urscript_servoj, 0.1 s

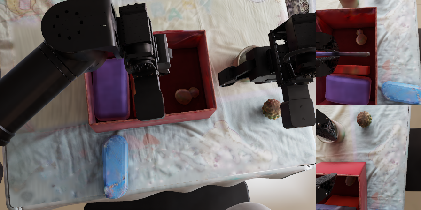R joints -52 -54 57 -98 27 -52 75, 391 -182 152, 2 23 -97, 1 97 23, 71. L joints -65 22 -71 -82 -28 -35 -88, 435 -3 160, 0 -10 -100, 2 99 -10, 7. Camera 200 24 1014, 19 -3 -98, -14 -99 0
servoj([-0.9039, -0.9360, 1.0001, -1.7170, 0.4674, -0.9013, 1.3153]) # right
rq_move(59) # right
servoj([-1.1292, 0.3782, -1.2308, -1.4294, -0.4813, -0.6090, -1.5311]) # left
rq_move(235) # left

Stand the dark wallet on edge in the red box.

servoj([-0.8653, -0.9826, 1.0578, -1.7936, 0.5472, -0.8479, 1.4294]) # right
rq_move(56) # right
servoj([-1.0977, 0.3447, -1.2793, -1.3378, -0.5753, -0.6348, -1.4444]) # left
rq_move(255) # left
